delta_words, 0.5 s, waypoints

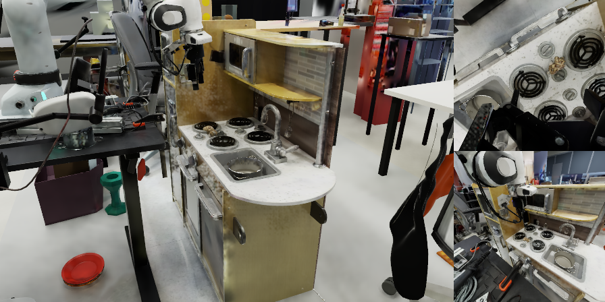R -111 330 1367, 8 100 4, 15 -5 99, 84. Camera 626, 0 40 91, 100 0 0

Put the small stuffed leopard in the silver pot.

R right 38 down 155 away 58 tipnear 1 cw 5 tipright 3
